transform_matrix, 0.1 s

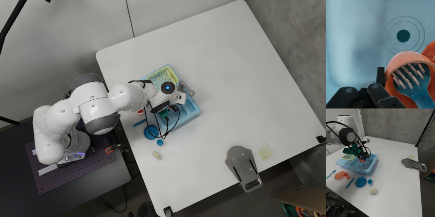R 594 1 116, 9 1 -100, -17 99 0, 58. Camera 380 -343 1449, 11 25 -96, 91 -42 0
matrix: -0.982 -0.167 0.092 0.594 -0.167 0.986 0.013 0.001 -0.093 -0.002 -0.996 0.116; gripper: 0.058

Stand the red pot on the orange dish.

matrix: -0.984 -0.168 0.063 0.516 -0.168 0.986 0.010 0.040 -0.063 -0.001 -0.998 0.168; gripper: 0.018
